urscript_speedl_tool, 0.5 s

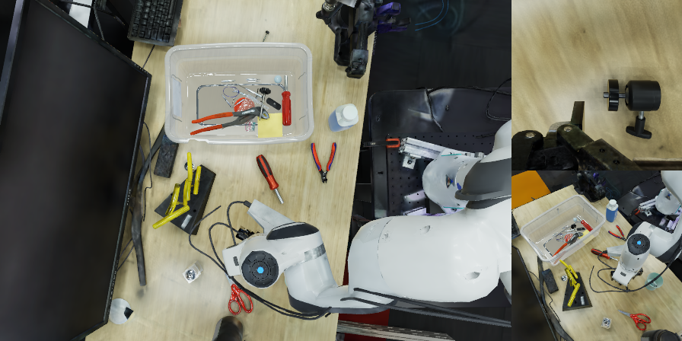R 10 968 -153, 1 100 0, 86 0 -51, 82. Camera 1029, -1 100 5, 100 1 0

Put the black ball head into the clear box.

speedl(in_tool([0.004, 0.005, 0.075, 0.00, 0.00, 0.00]), a=5)
rq_move(18)
